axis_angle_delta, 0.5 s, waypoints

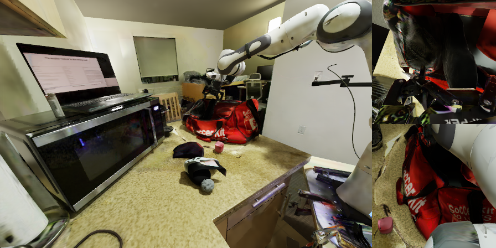R 719 -239 200, 34 4 -94, -93 -9 -35, 88. Camera 347 613 408, 54 -76 -37, -83 -55 -7

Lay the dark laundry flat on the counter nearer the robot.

position: -1.0 0.3 -0.2; rotation: -0.26 0.95 -0.19 0.5; gripper: 8.8
